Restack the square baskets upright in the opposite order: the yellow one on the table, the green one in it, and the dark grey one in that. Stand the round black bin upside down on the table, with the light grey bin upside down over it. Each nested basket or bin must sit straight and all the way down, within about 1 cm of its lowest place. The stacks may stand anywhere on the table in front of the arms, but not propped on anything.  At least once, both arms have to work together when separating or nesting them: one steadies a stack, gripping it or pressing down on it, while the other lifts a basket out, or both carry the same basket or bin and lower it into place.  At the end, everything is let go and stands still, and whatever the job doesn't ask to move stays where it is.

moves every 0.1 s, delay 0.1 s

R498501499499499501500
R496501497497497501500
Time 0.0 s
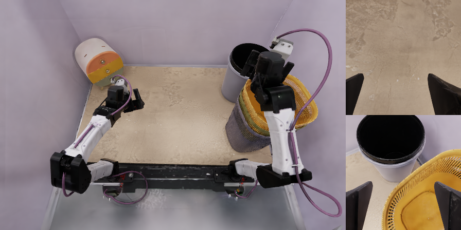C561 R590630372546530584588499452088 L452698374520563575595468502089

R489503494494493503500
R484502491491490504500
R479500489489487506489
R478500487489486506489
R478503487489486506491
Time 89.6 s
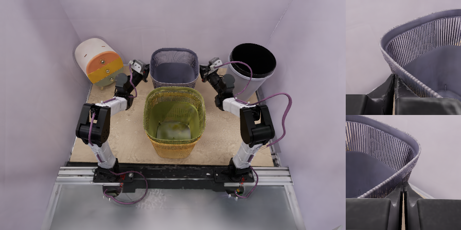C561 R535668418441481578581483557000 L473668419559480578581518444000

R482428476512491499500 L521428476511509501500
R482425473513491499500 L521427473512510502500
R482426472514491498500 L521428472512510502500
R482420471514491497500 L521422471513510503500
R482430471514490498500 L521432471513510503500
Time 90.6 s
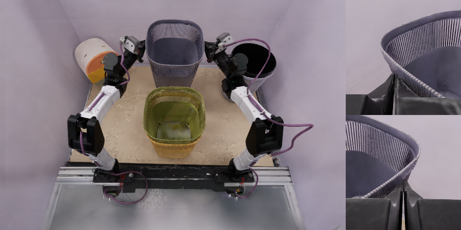C561 R535629414440468573580473554000 L473629415560466573580528447000

R482436467516491497500 L520437467515510503500
R481428464518491497500 L520429464517510503500
R481428464518491496500 L520429463517509504500
R482421463519491496500 L520422463518509504500
R482436467517491496500 L520436466515509504500
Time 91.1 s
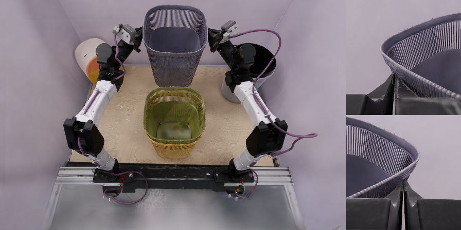C561 R534606410439458567579465550000 L472607411560456567580536451000

R482443471515492496500 L521442469514509504500
R481452478511492495500 L521451477510508505500
R482445480511493494500 L521445479510508506500
R482442478512492494500 L521443477511508506500
R481447476511492494500 L521448475510509507500
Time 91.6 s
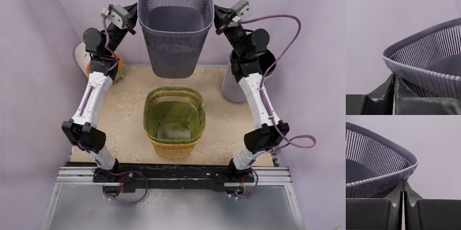C561 R534581404438447558579456544000 L472581405561445557579544458000

R481465480508492494500 L521466479506508507500
R481481486504493494500 L521481485503508507500
R481498492500494494500 L521498491499507506500
R481505495499494494500 L521506494498507506500
R481508495499494495500 L521508494498507506500
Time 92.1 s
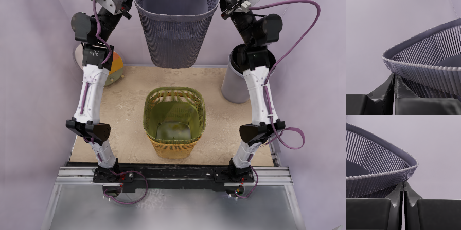C561 R534569401438443554578452540000 L472569402562442553578548461000

R481506493500493495500 L521507492499507505500
R481505491501493495500 L521505491500507505500
R480504490501492495500 L520504490500508505500
R480504490501492495500 L520504490500508505500
R481503490502492495500 L521504489501508505500
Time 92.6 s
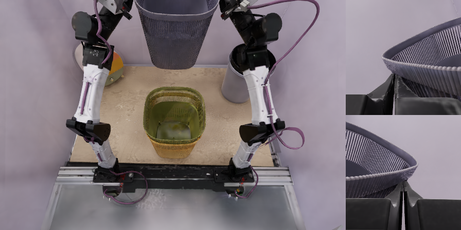C561 R534570402438444555578453541000 L472570403562443554578548460000

R481503490502492496500 L521504489501508505500
R481503489502492496500 L521503488501508505500
R481503489502492496500 L521503488501508505500
R481503487502492495500 L520503486501508505500
R482503484501492495500 L519503483500508505500
R482502476501492495500 L519503476500508505500
R482503469500491494500 L519503468499509506500
R482502457500491494500 L519503456499510506500
R483499445500490493500 L518499444499511507500
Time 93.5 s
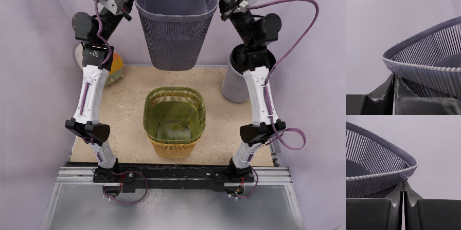C561 R534572401437446556578453542000 L472571402563445556578548459000

R483496434500489493500 L518496434500512507500
R484496430500488493500 L518496429500512507500
R484500446500489493500 L519500445500512507500
R484506451498489492500 L519506451498512508500
R483512456496489492500 L518511456496511508500
